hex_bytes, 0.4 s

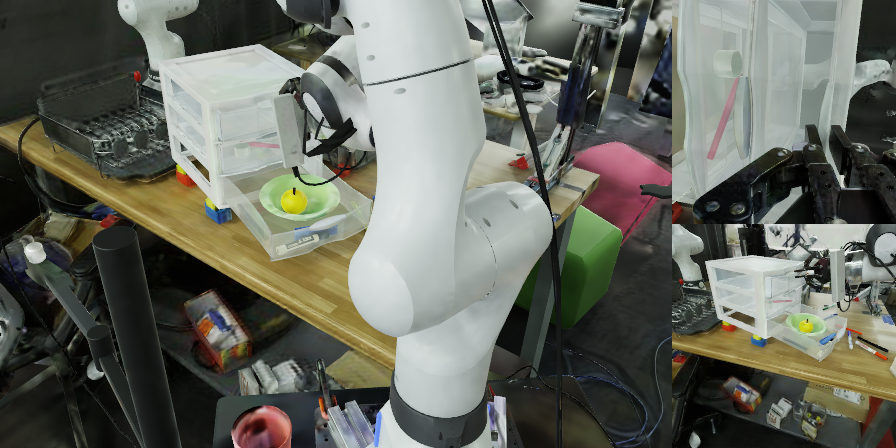R -120 506 1237, -59 21 78, -13 -98 17, 10. Camera 793, 0 54 84, 100 0 0

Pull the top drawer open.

80F7DA752800800800FFF
